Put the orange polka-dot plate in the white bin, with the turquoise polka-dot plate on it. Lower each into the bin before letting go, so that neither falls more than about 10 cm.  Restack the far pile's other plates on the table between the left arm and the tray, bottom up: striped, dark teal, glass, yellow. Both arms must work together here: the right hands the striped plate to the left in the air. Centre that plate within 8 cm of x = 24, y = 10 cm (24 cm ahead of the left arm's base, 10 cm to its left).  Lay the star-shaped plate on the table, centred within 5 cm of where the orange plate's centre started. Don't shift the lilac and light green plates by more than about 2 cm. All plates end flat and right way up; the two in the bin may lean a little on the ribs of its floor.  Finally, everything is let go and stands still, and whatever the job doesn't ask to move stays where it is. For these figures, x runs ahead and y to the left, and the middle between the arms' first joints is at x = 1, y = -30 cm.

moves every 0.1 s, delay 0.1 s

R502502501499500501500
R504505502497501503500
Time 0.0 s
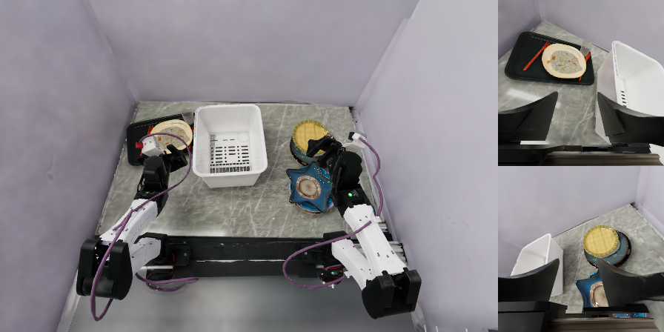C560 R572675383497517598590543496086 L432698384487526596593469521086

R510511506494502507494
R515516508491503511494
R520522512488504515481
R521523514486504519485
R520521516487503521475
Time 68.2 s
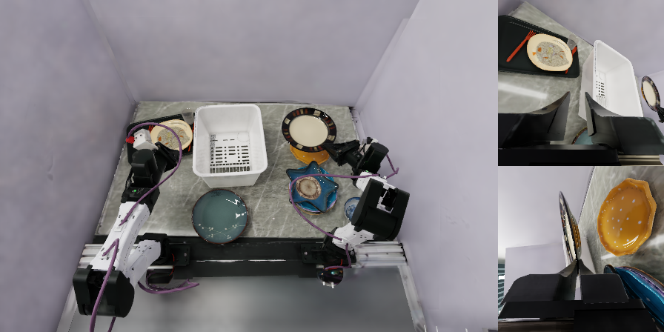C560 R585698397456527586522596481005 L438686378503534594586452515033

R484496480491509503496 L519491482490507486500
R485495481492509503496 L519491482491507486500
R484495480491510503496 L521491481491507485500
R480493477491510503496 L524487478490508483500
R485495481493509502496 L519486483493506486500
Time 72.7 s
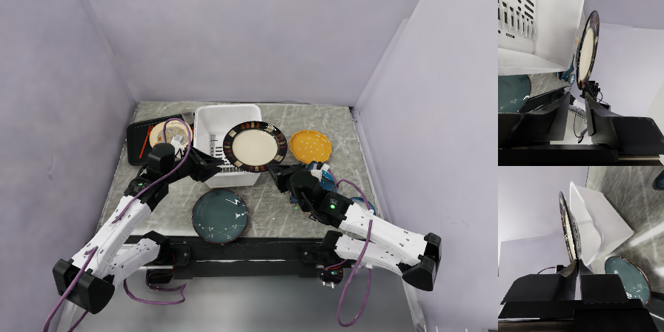C560 R527675359466534588517594471005 L484670357570538560529407524033

R500504498
R500505498
R500505498
R500505499
R500506499
R499506499
R499506499 L501500501
R499505499 L503501502
R499505499 L506503505
R499504499 L509503509
R499503499 L511504513500499500500
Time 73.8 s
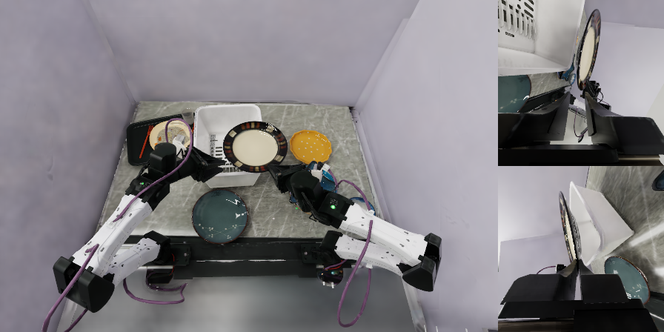C560 R527675359466534588518594471005 L485671357571539559530408524033

R500503499 L512505516
L513504517
L512501517501497500500
L508497515502497499500
L507496514502497499500
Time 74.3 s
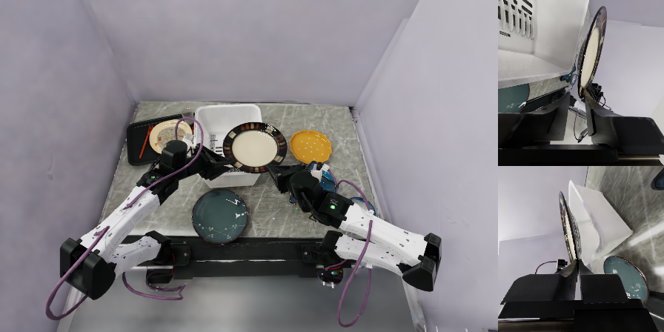C560 R527676359466534588518594471005 L491676361571542556531409527033

L506492513504497499500
L506492512504497499500
L506492512504497499500
L505491512504497499500
L506491512504497498500
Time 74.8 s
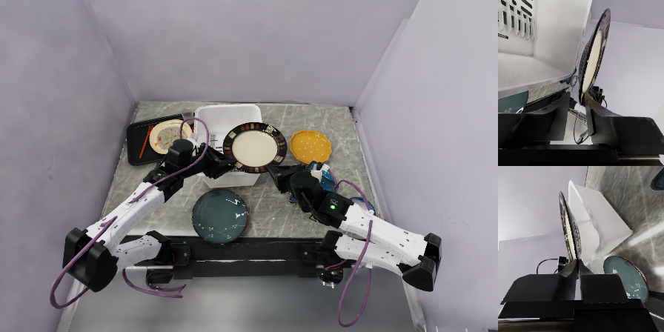C560 R527676359466534588519594470005 L494678363571542557532409528033

L504490511503498498500
L502488509503498498500
L500488508503498499493
L500487507504498499493
L500486507504498499483
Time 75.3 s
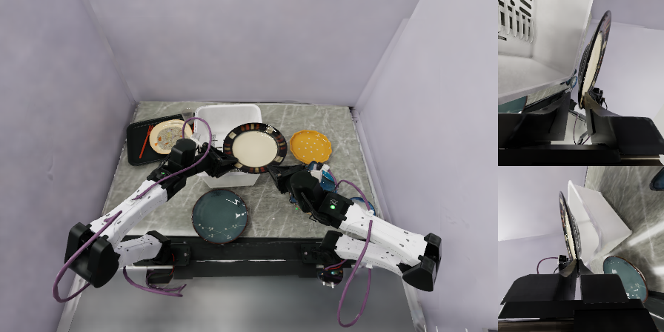C560 R527676359466535587519594470005 L495679364571542557532409528029

L500486507504498499488
L500487506504498499484
L500491505503498499491
L500496503501499499488
L500496502501499499494
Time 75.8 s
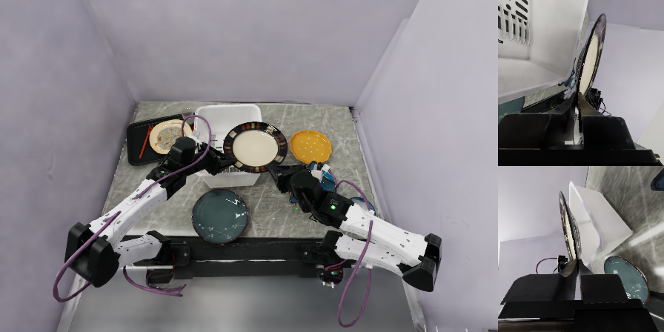C560 R527675359466534588518594471005 L495677366570541558531409526006

L501496502501500499495
L501496502501500499495
L501496502
L500496501
L500496501
L500496501
L500496501
L501496501
L501497501
L501497501
L500497501
L500497501
L500497501
R499501500 L501497501
L501497500
R499500500499500499514 L501497500
R499499500499500499509 L500497501
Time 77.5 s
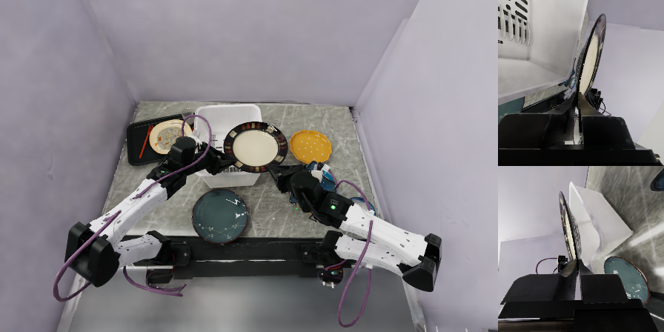C560 R527675359467534588518594471005 L495677366570541558531409526006

R500498500499500499520 L500497501
R502498500499501499510 L500498499
R504497498499501499510 L501496497
R506500496499501497500 L501496497503502500496
R509499491499501497500 L499495497
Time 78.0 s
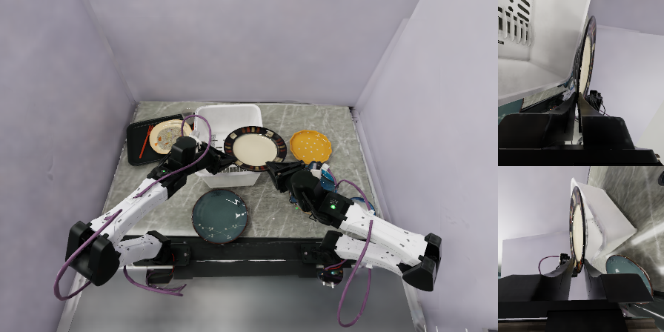C560 R526674359464533588516594471025 L495677367569541559530409528006

R512497487499502497500 L498494498502501500495
R516494483499502496500 L488488499502497500496
R520493483498503495500 L479483498502495500496
R521495487499504492500 L465479498502491500496
R521505490498504487500 L455473500503488499496
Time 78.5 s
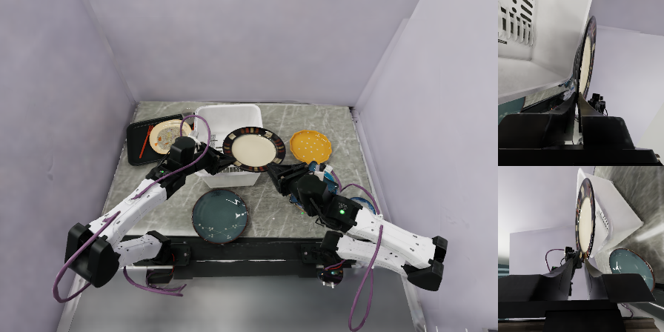C560 R526666353458527587513596476026 L493677366568543560531410530006

R520516493497503483500 L454470500503488499496
R517522496498501479500 L454475497503489499496
R517523498499499476500 L455481495502490499496
R516521498501498474500 L454489492500491499496
R514520498500498477500 L468493490499495499496
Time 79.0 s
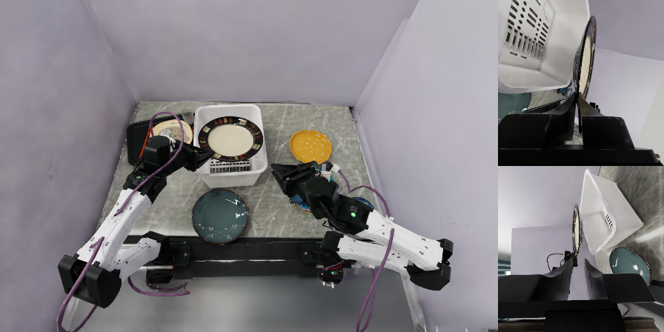C560 R528662350458526587518596480026 L473669368554540574525409532006

R513522498500497477500 L470497489499496499496
R512524498500496476500 L470500487499497499496
R512524498501495474500 L464501486499496499496
R511522498500496477500 L470501488500497499496
R511522498500496477500 L472505487499498499496
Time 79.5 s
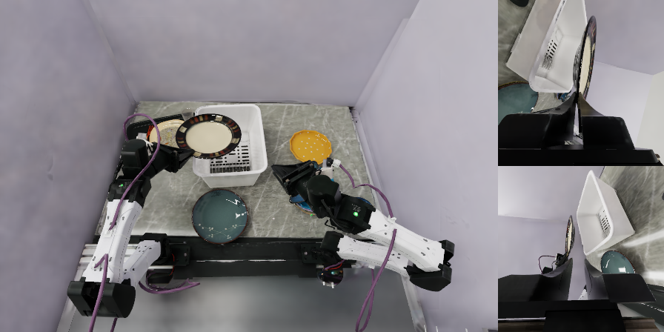C560 R529662349456527586533594487026 L456668367542540581520409535006

R510524498501496476500 L474510486498500498496
R510525498501495474500 L468514484497499497496
R510525498500496477500 L475513486498499497496
R509524498500495477500 L478517485498500497496
R509526498501495476500 L480521483497501496496
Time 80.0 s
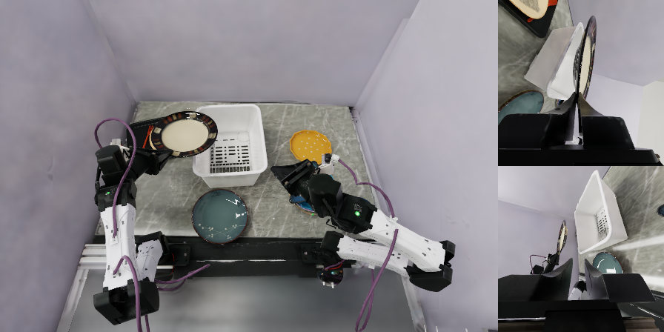C560 R528662348454527584546589496026 L439668366529539587517408536006

R509526498501495474500 L476524482496501495496
R509526498500496477500 L480522484496500495496
R509526497501496477500 L482524484496501495496
R508527496501495476500 L485527483496502494496
R508527495502494475500 L481530482496502492496
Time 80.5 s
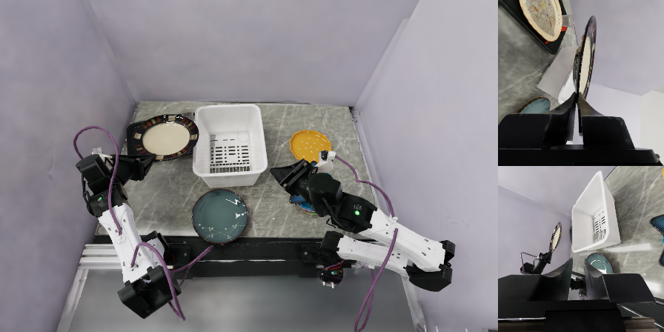C560 R528663348452528583558581505026 L425671363518539590516408537006

R508526496501495477500 L486528485496502492496
R507527495501494477500 L489533484497502491496
R507528495502494476500 L493536482498503490496
R506529494503493475500 L491539479499502489496
R506528494501495478500 L497530484499502489496
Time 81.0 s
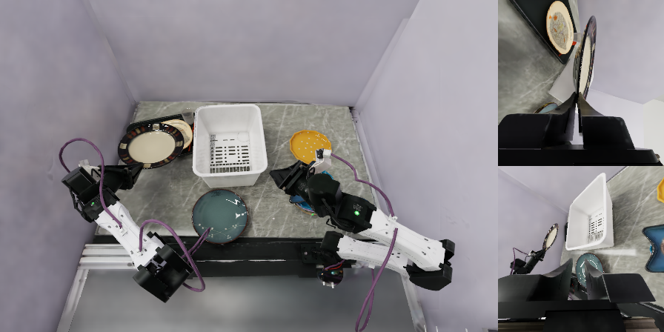C560 R527664347450529582568572516026 L412679359508542591514410540006

R506529495501495477500 L504533484500504489496
R506530495502495477500 L511536483502506489496
R507532494503494475500 L510543479503505489496
R508530495502496478500 L510534483503504489496
R509531496503496477500 L515533485504506490496
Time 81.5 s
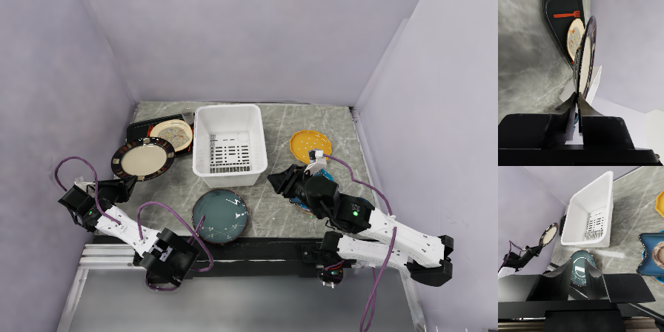C560 R526666344447530579575560527026 L404693352500545589510411545006

R509533496503496477500 L520532486506508490496
R508535495504496475500 L521540482507508489496
R509535497503498477500 L522534485506507487496
R509536497504498476500 L524533486507508487496
R510537497505498476500 L527531488509509488496
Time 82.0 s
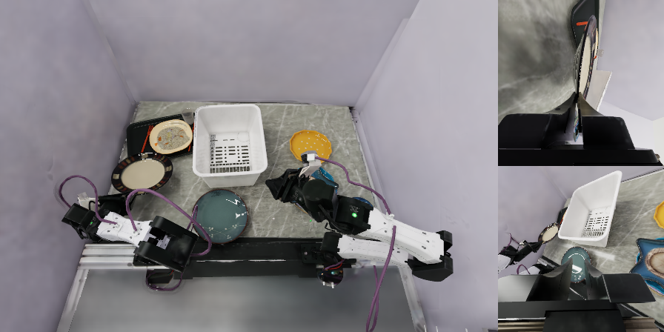C560 R524668341443531576578549538026 L401707346497548587510413549006

R509538496506496475500 L526536485510508487496
R510535498505498478500 L529527489510507486496
R509535497506497476500 L530525492511507487496
R508536494508496475500 L530523495513507488496
R508535495507497476500 L530519497514506487496
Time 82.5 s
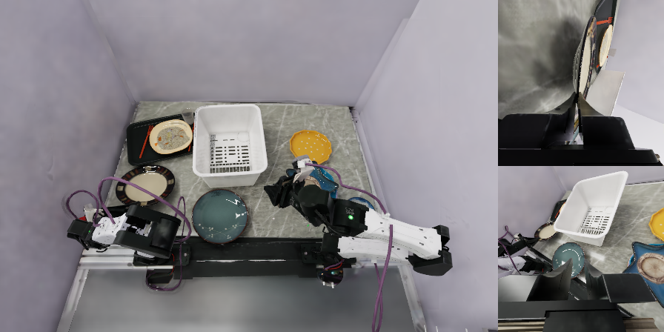C560 R522672338441533574580534549026 L400722340498552586513415551006

R508539493509496474500 L532516499513505485496
R508539492512496472500 L533515501511505487496
R507543488514494470500 L534513500508504485496
R506545485515492469500 L534513499506502483496
R507544486517493469500 L534509498503501484496
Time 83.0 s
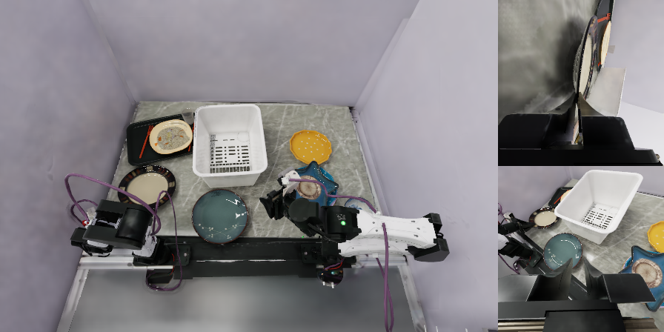C560 R518679331437536569577513563026 L399728341501543590515411542006

R508543486518493470500 L534507497502501484496
R507541484519493471500 L534506497501501483496
R507541485520493471500 L534506497501501483496
R507540485521494472500 L534506496501501483496
R508539485521494473500 L534506496501501483496
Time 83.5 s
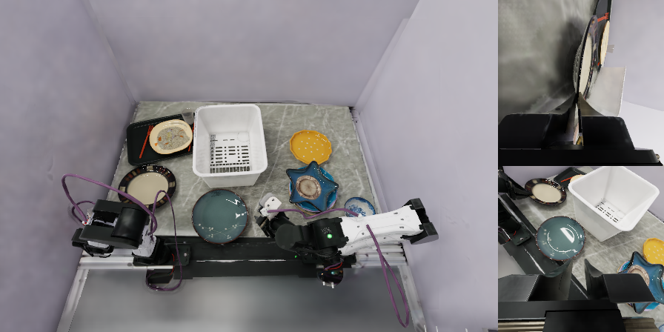C560 R513690319434540564563484576026 L399728341501541591517410541006

R508538486522493473500 L533505497500501482496
R508537487523493474500 L529503498499501484496
R509534489524493475500 L522500498499501487496
R508532490524492476500 L516499499499500489496
R508530493525492476500 L512498499499500491496
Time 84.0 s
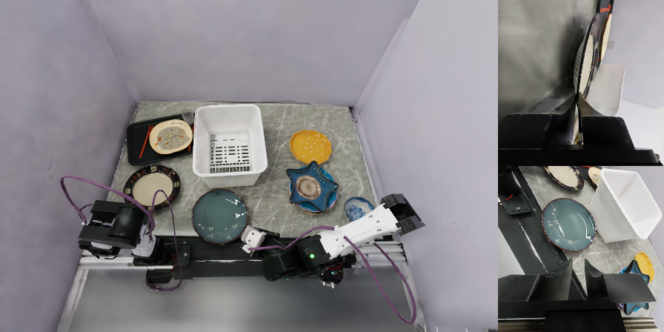C560 R508702307433544560542456579026 L405730340505540591511409540006

R508528496526492477500 L510498500499500492496
R508526500527491477500 L507498500500500493496
R508525502527490477500 L504498500500499495496
R508522506527490477500 L502498500500499497496
R507520507527489478500 L501498500
